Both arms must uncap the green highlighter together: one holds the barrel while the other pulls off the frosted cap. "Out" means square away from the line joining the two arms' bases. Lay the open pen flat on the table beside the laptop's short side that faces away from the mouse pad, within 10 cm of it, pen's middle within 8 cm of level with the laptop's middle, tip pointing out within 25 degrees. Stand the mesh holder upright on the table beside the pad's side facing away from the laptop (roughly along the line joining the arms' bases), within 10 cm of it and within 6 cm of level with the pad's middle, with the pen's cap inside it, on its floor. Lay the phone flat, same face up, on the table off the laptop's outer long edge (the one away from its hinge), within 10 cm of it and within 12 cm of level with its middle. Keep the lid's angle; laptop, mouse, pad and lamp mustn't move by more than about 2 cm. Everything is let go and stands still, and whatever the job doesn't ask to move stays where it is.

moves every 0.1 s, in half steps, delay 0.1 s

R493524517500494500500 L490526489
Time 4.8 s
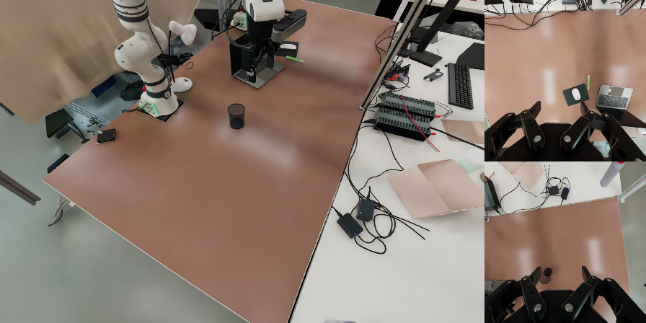C556 R511605393504600493440498420087e415559468 L625614645495600498447495416087e528553710

R486548531501488502500 L479552479
R481564543501484502500 L473568471
R474572557500482500491 L464578462501498497491
R467570565500480500491 L459580460501496497491
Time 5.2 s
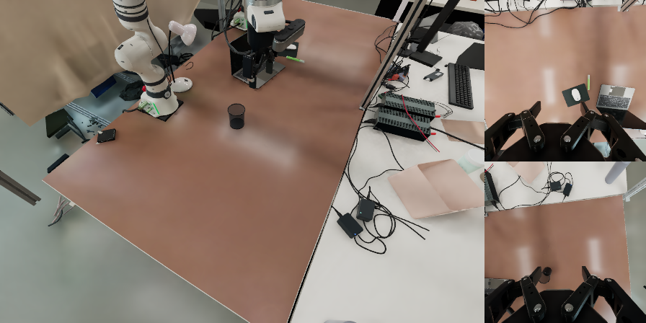C556 R511612395503600495443498418086e414558469 L624621643495600498446496416087e527553710

R462562565499480498492 L459574464500494496492
R459562566497478499495 L458574467500494496495
R458566565497478499495 L458572469500496496500
R461564561497480499500 L460568473
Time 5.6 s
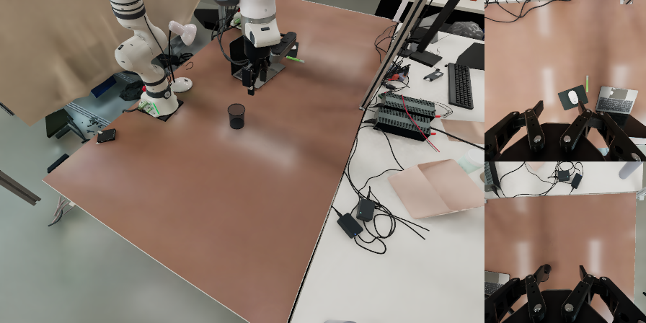C556 R508623403503600497451499413075e408555473 L619634637495600498446496416077e527553709

R461566561497480499496 L459568471500496496500
R462568560497478499500 L459570471500494496500
R462562556497480499500 L461568470500494496500
R463564558497478499495 L463572469500496496492
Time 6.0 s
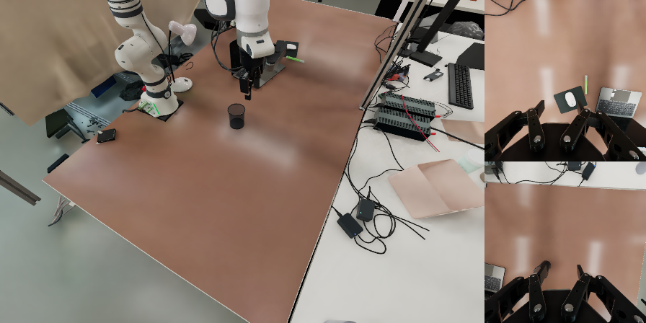C556 R505635411502600498459499409068e403553477 L614645633495600498447496415074e526553708

R463564558497478499495 L464576466500496496492
R465560557497480499500 L467574467500496496492
R466562559497480499495 L467578465503496496495
R466564559497478499495 L467578463503496496500
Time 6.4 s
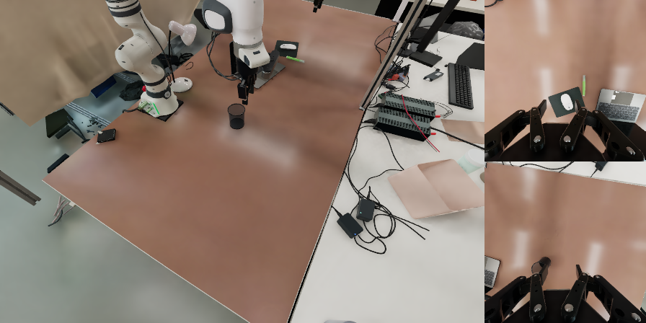C556 R501646418501600499467500405063e400552479 L608656628496600498447496415066e527553707

R467560556496478497500 L470574466503496496500
R467560556496478497495 L472576465502496495495
R465562557496478497495 L473578466504496494500
R466556554496480497500 L474574468504496494500
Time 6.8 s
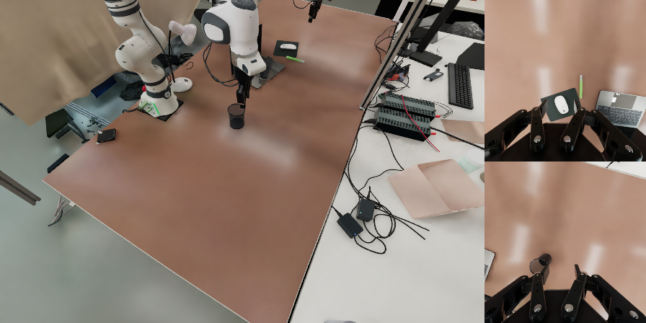C556 R498657426501600500477500403056e399552481 L603668623495600498448496414060e529554703

R467558556497480499500 L473578466504498494500
R467560556497480499500 L472580465504498494500
R470556552497480499500 L475576466504498494500
R471560554498478496486 L473578466502498495492
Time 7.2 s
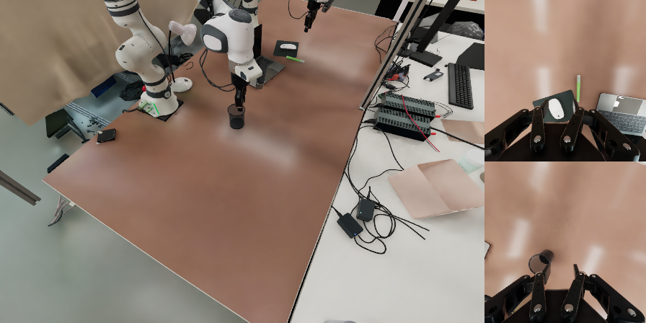C556 R494668433500600500485500401053e398552482 L598680618496600499449497414057e533556699

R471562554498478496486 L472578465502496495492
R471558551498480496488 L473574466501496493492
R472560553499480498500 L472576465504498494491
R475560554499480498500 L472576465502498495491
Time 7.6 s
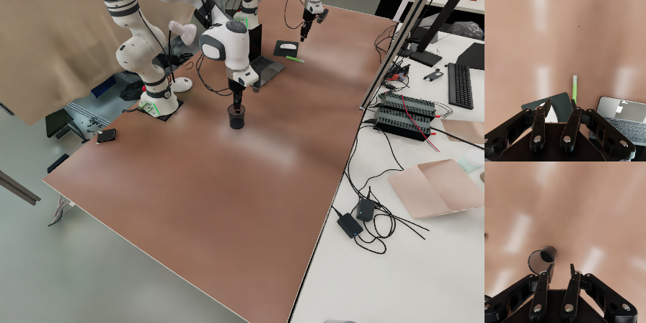C556 R490679440499600500495500400040e398552483 L594691613497600499450497413049e537560694

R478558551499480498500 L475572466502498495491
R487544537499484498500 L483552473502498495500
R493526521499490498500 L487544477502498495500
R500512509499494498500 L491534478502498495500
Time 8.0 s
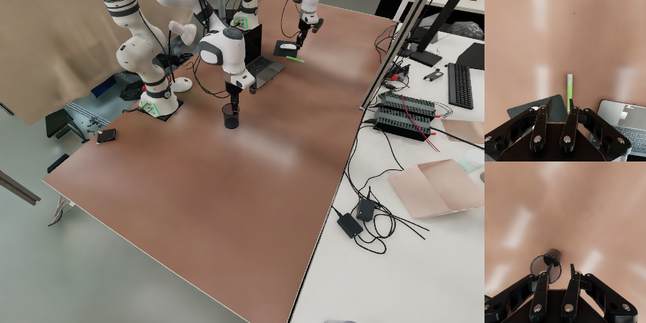C556 R487687447499600500503500400040e399552483 L589702610497600500450498413040e540563688

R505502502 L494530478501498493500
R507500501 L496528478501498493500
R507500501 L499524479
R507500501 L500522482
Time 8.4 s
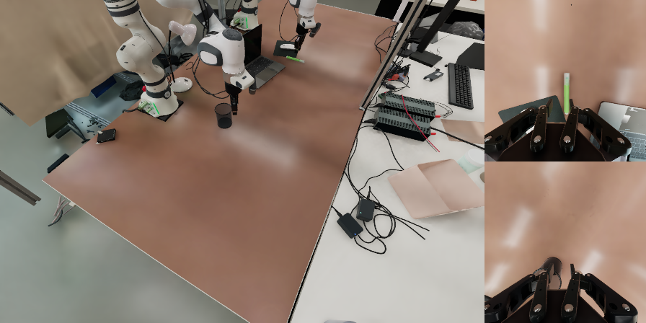C556 R486688448499600500504500400040e399552483 L587707608498600500451499413040e542565686

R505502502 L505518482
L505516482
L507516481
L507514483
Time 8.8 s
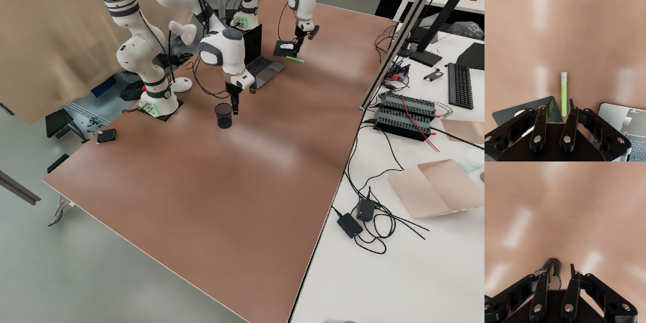C556 R487688448500600500505500400040e399552483 L585709607498600500451499413040e543567684

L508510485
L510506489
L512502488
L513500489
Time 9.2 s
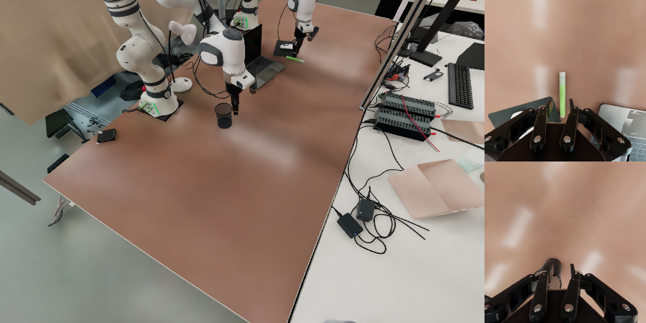C556 R487688448500600500505500400040e399552483 L585711606498600500451499413040e543567683

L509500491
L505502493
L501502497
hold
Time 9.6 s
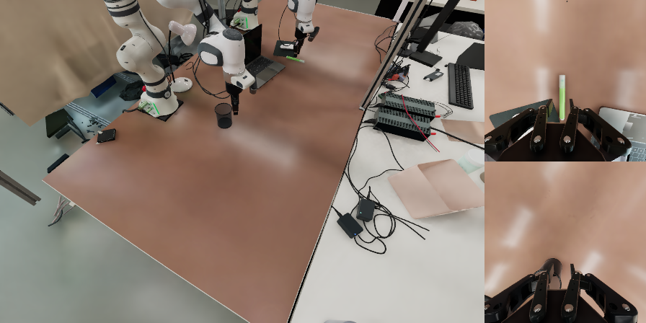C556 R487688448500600500505500400040e399552483 L586711605500600500451500413040e543568682

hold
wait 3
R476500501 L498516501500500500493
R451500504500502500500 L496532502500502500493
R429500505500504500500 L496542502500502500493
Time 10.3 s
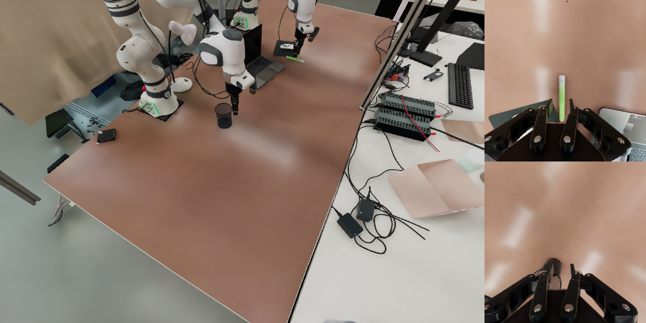C556 R486689448499600500505500400040e399552483 L586712605500600500451500413037e543568681

R416494505 L495544503
R416488505498506496500 L496536502
R420486505498506496500 L498524501
R441492502498504496500 L500516500
